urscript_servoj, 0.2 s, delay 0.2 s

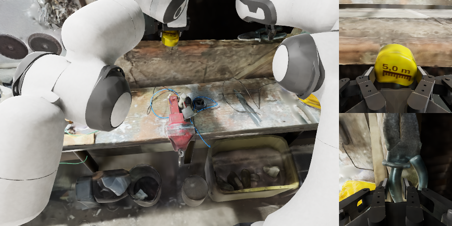R joints -2 43 -6 -71 -21 118 -128, 760 -462 210, 6 -39 -92, 99 -5 9, 26. L joints -28 50 2 -58 12 122 99, 763 -39 222, 32 7 -94, -7 100 5, 69. Camera -6 0 799, 54 -3 -84, -5 -100 0
servoj([-0.0381, 0.7430, -0.0998, -1.2362, -0.3616, 2.0570, -2.2350]) # right
rq_move(178) # right
servoj([-0.4968, 0.8712, 0.0410, -1.0037, 0.2040, 2.1306, 1.7341]) # left
rq_move(49) # left

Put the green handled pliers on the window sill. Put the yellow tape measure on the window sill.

servoj([-0.0583, 0.7968, -0.0806, -1.1937, -0.3322, 2.0880, -2.2425]) # right
rq_move(255) # right
servoj([-0.4718, 0.9806, 0.0162, -0.8691, 0.1659, 2.1130, 1.7561]) # left
rq_move(169) # left
